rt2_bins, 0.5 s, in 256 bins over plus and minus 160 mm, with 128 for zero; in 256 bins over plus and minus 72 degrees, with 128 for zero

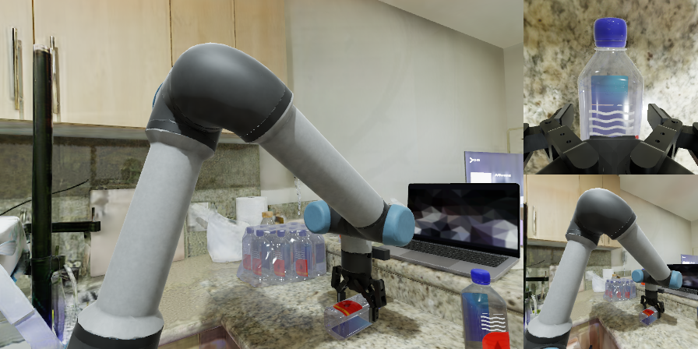R 559 -37 35, -5 2 -100, -30 -95 0, 85. Camera -89 -277 383, 77 64 2, 64 -77 -4

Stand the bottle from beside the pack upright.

0 141 124 124 134 149 129 1
